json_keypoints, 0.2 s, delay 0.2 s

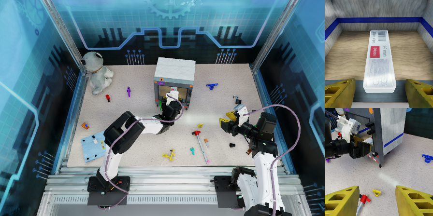R 254 -241 213, 72 60 -35, 61 -78 -9, 40. L 434 -12 101, 93 -14 -34, -15 -99 0, 58. Camera -151 34 984, 51 1 -86, 0 -100 -1
{"right": {"points": [167.5, -313.1, 255.3, 235.2, -217.4, 215.8, 271.8, -264.1, 210.4]}, "left": {"points": [321.8, 5.2, 141.8, 427.6, -50.4, 101.3, 439.5, 26.6, 101.5]}}

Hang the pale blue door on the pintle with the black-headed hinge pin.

{"right": {"points": [184.3, -331.0, 262.1, 267.0, -253.5, 213.0, 286.0, -306.6, 196.4]}, "left": {"points": [266.2, 41.2, 163.2, 368.9, -21.4, 125.0, 385.6, 55.3, 124.7]}}
